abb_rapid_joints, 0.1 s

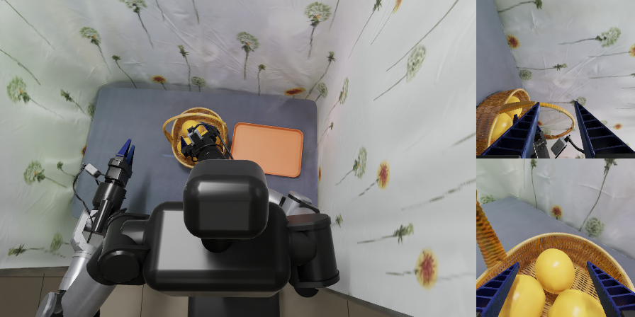R joints -31 -8 55 -86 30 38 -40, 450 139 112, 79 51 -35, 57 -81 11, 97. L joints 42 42 7 -128 15 -12 -21, 339 327 254, 98 -17 -10, 9 -8 99, 50. Camera -37 -48 1289, 30 0 -95, 0 -100 0
T_ROB_R: MoveAbsJ [-30.8,-7.9,55.4,-85.5,29.8,37.6,-40.3], vmax, fine, tool0;
T_ROB_R: g_MoveTo 96.9;
T_ROB_L: MoveAbsJ [42.1,42.5,6.7,-127.5,14.6,-11.7,-20.9], vmax, fine, tool0;
T_ROB_L: g_MoveTo 49.7;

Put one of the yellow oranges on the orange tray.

T_ROB_R: MoveAbsJ [-31.3,-7.9,55.7,-85.3,29.3,37.8,-40.1], vmax, fine, tool0;
T_ROB_R: g_MoveTo 97.2;
T_ROB_L: g_MoveTo 49.8;
